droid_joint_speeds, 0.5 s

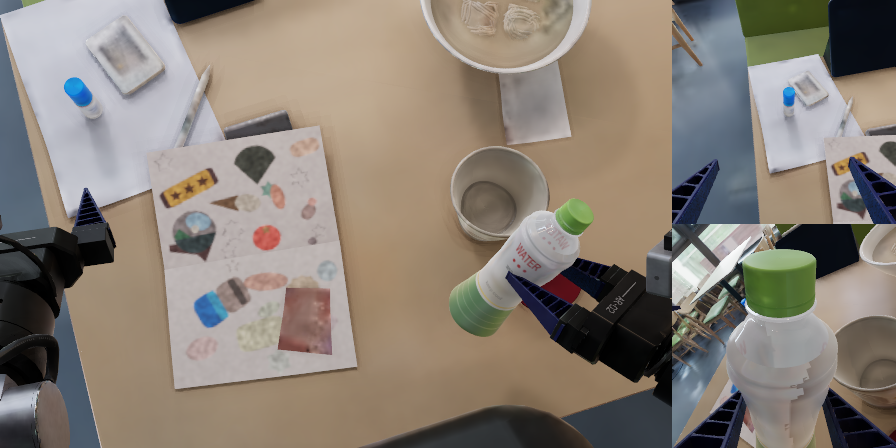R joints 36 -86 31 -128 -59 -37 -75, 241 -234 186, 81 52 -28, 31 -77 -56, 56. L joints -9 9 8 -137 16 84 92, 442 221 233, 80 -13 -58, -16 -99 0, 103. Camera 172 -5 1021, 20 -6 -98, -30 -95 0

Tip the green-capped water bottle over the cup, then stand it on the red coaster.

[0.27, 0.12, -0.17, 0.13, 0.24, -0.12, -0.48, 0.61, 0.00, 0.00, 0.00, 0.00, 0.00, 0.00, 0.00, 0.00]
